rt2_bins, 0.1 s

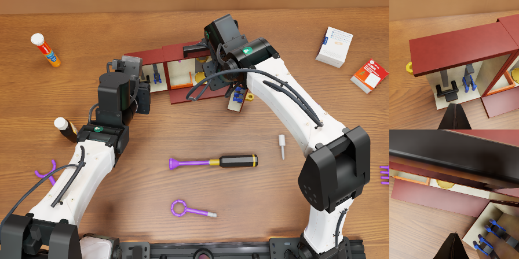R 437 -35 168, 40 14 -91, 36 -93 2, 0. L 413 172 176, 80 -13 -58, -15 -99 0, 0. Camera 31 36 919, 32 -1 -95, -3 -100 0

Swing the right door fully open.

0 127 126 129 129 128 129 255 128 128 128 128 128 128 255
